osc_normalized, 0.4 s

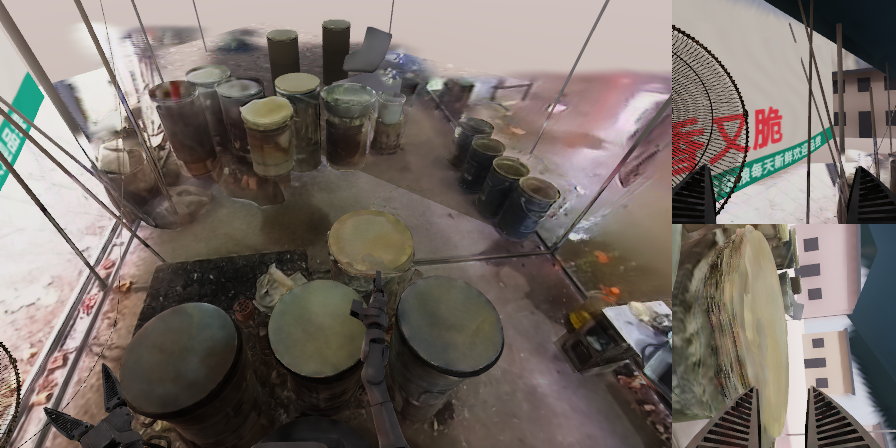R 704 -271 69, 98 -16 -13, 11 -12 99, 42. L 222 555 303, 64 75 15, 76 -65 -2, 119. Camera -53 -67 1160, 70 -3 -71, -2 -100 2

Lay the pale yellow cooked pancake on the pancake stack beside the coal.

[-0.060, 0.010, 0.076, 0.006, -0.003, 0.005, 0.19, 0.000, 0.000, 0.000, 0.000, 0.000, 0.000, -0.97]
